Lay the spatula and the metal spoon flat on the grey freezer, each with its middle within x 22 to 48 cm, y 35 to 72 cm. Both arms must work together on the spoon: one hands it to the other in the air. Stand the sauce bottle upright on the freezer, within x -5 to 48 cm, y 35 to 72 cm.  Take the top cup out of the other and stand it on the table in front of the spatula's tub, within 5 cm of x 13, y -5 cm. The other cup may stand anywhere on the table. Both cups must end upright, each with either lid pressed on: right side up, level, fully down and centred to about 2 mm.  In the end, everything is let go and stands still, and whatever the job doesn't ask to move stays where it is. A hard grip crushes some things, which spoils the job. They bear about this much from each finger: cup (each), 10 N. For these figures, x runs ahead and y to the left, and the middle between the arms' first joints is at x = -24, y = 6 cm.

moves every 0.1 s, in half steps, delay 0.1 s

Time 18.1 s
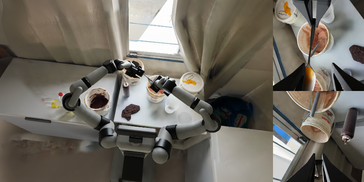C562 R537743393477577559441537429011e606700309 L517729398562579499447540425039e421696334

R489502491504484500490
R483498490504484500490
R487498491502490500490
R492498497502494500490
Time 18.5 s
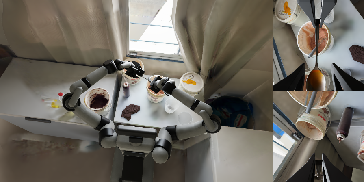C562 R536743392473577559446539425011e606702308 L517729398562579499448540425039e422696334

R494500497
R496500496
R496500496
R496500496
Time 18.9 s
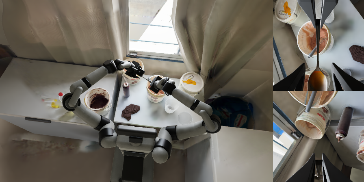C562 R536743392473576559447539425011e606702308 L517729398562579499448540425039e422696334

R496500498
hold
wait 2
L510514499
L518528500498502502500
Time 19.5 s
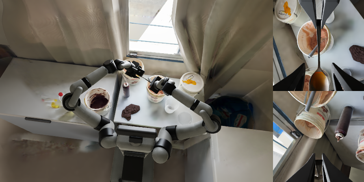C562 R536743391472576559448539424011e606702308 L517729398562578500448541425039e422696335

L514526497
L514522497
L514518499
L516522496
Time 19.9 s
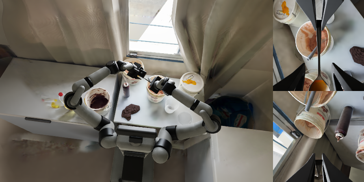C562 R536743391472576559448539424011e606702308 L520734398561579498448539425039e424697337

L510518495
L508512497
L508512499
L510514499
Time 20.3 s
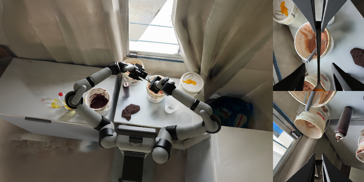C562 R536743391472576559448539424011e606702308 L522737398561579498447539424039e425697338

L508514499
L510512497
L508510497
L504506496500502500460
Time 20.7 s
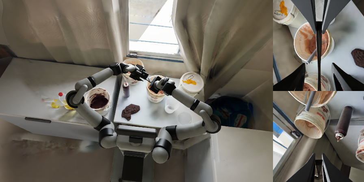C562 R536743391472576559448539424011e606702308 L524739398561579498447539424039e425697339

L502502498500502500460
L502500498502502500476
L500498498502502500494
L500498498502502500494
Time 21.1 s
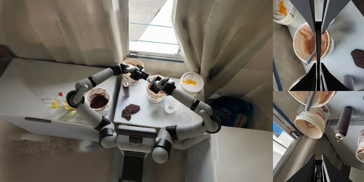C562 R536743391472576559448539424011e606702308 L524740398561579498447539424006e426697339

L500498498502502500494
hold
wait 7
R500500500500500500526
R500500500500500500526
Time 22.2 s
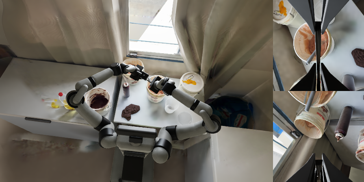C562 R536743391472576559448539424014e606702308 L524740398561579498447539425006e426697339

R500500500500500500522
R500500500500500500505 L497500506
L497498506
L497500506
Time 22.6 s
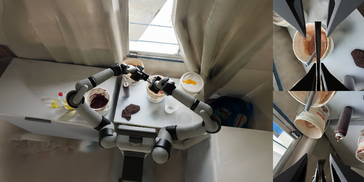C562 R535743391472576559448539424035e607703307 L524740397561579497446539426006e426697339

L498500504
R516490482
R533480466
R544482463500506500495 L477488512
R545488469498512500495 L456476521
R544510475492520503500 L442474524499498506494
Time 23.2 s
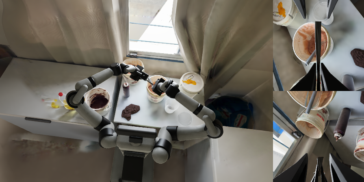C562 R542740385473576559445538425030e610706302 L521738398561579497446539425006e425697338

R543526483490528505500 L440484520499496510494
R543538491488534505500 L445498512496494521494
R543546491485538506500e506532495 L445508510495490529494
R546546495485538506500e506530495 L445516508493488533494
